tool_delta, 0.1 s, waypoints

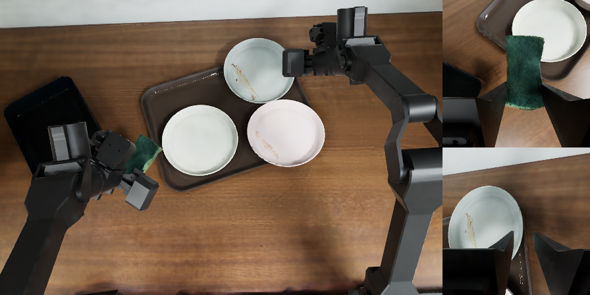R 185 728 500, -38 77 51, 93 31 21, 26. L -210 689 220, 22 86 46, 85 6 -53, 39. Camera 791, -2 93 36, 100 2 0

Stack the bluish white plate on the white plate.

R504501512499501500501 L500501501500500499490
